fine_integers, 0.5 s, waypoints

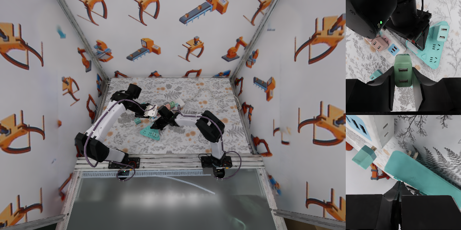R 237 129 52, 15 64 -76, -64 -52 -56, 0. L 256 142 197, 5 -57 -82, -94 24 -23, 28. Camera -160 -4 943, 48 -2 -87, -2 -100 1
23721,12907,5203,-22560,9091,1363,0,25580,14244,19665,16031,-22235,7398,2756

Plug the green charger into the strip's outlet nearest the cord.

23605,12532,4625,-22814,9207,1353,0,41830,14365,22533,20017,-19274,7865,0
